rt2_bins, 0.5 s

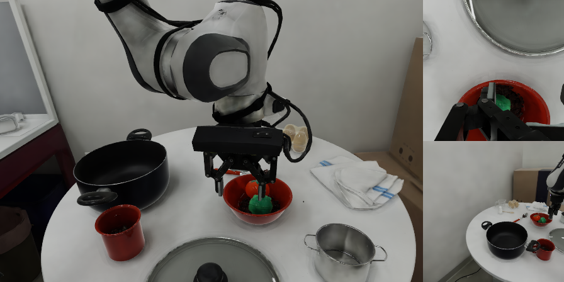R 547 -179 116, -3 0 -100, -27 96 1, 75. Camera 148 -364 453, 77 47 -44, 49 -87 -7

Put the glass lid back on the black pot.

0 83 125 124 128 128 129 21
